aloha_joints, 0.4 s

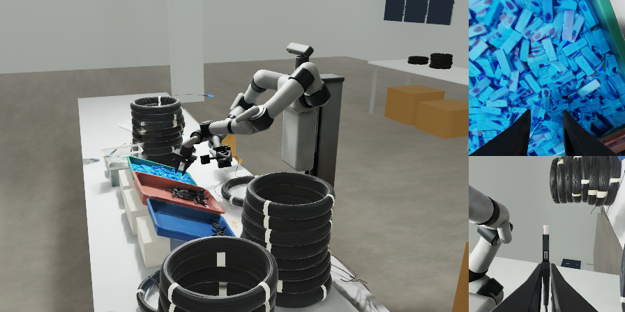R joints -11 59 -43 -100 97 48 -64, 308 -55 158, 7 96 28, -4 29 -96, 7. L joints -53 2 -72 -71 -31 31 -58, 520 -107 97, 30 -10 -95, -80 52 -30, 29. Camera 918 1699 844, -32 -88 -34, -94 34 0
[-0.920, 0.027, -1.261, -1.245, -0.546, 0.535, -1.005, 0.33, -0.189, 1.029, -0.746, -1.752, 1.687, 0.845, -1.117, 0.08]

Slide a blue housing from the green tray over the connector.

[-0.893, 0.007, -1.226, -1.184, -0.556, 0.491, -0.980, 0.34, -0.189, 1.029, -0.746, -1.752, 1.687, 0.845, -1.117, 0.00]
